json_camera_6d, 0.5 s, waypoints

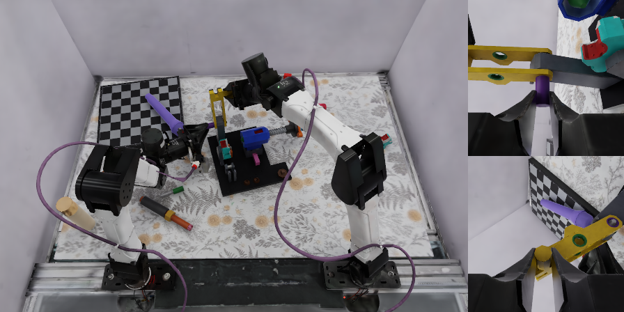R -13 -186 958, -36 -23 91, 18 94 31, 17. L -89 -83 1022, 87 -39 30, 9 73 68, 17. Camera 963, -2 -51 -86
{"right": {"position": [-0.013, -0.186, 0.958], "rotation": [0.917, -0.271, 0.292, 0.179, 0.935, 0.305], "gripper": 0.017}, "left": {"position": [-0.089, -0.083, 1.022], "rotation": [0.486, 0.563, -0.669, 0.092, 0.728, 0.679], "gripper": 0.017}}

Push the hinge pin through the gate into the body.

{"right": {"position": [-0.016, -0.195, 0.969], "rotation": [0.925, -0.247, 0.289, 0.200, 0.963, 0.183], "gripper": 0.002}, "left": {"position": [-0.086, -0.082, 1.020], "rotation": [0.471, 0.578, -0.666, 0.088, 0.721, 0.688], "gripper": 0.000}}
